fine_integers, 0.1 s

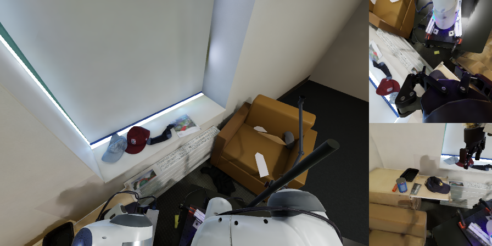R -57 282 286, 31 -14 -94, -94 -19 -28, 89. Camera -104 102 1034, 65 23 -73, 33 -94 0
-5727,28216,28563,-22992,19338,-4989,8900

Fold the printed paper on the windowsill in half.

-5062,30634,29112,-23425,19108,-4828,8900
